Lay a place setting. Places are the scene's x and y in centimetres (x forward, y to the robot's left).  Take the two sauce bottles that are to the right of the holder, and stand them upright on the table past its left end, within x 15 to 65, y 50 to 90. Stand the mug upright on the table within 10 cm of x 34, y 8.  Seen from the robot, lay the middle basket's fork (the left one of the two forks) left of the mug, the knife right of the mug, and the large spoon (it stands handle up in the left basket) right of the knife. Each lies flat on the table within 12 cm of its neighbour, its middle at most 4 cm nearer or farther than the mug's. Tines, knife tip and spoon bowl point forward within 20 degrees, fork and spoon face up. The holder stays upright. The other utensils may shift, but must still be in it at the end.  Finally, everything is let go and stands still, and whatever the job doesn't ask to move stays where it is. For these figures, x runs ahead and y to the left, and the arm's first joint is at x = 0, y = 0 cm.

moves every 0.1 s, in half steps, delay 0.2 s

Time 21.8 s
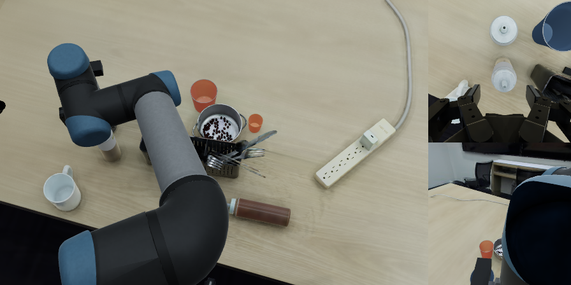C566 R424792390500600500598500518064

R500504500
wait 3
R508506494499496498500
R524514479502486492500
R550526454504472484500
R580538425506456477500
R610546395508440467500
R636552364508428459500
R656554340505418452500
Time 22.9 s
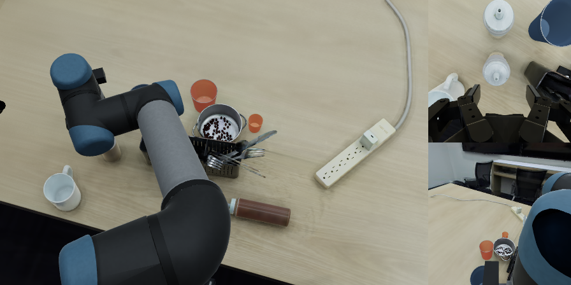C566 R428795386504600501597496525064

R668552322502414449500
R672546315499414446500
R666538316494418447500
R653528327492426449500
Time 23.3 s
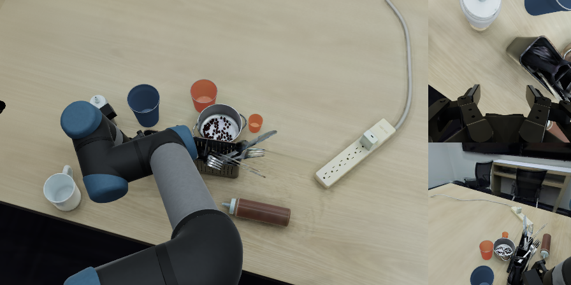C566 R448803367523597508580477556064

R629520350492438457500
R597512386492454465500
R561506424495470478500
R535500457497482487500
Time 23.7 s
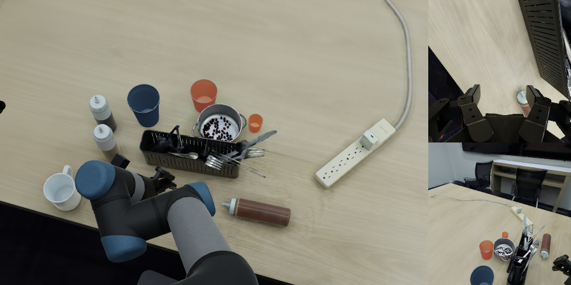C566 R467807346539591515552465578064

R515498479499490494500
R506496491
R501496496
hold
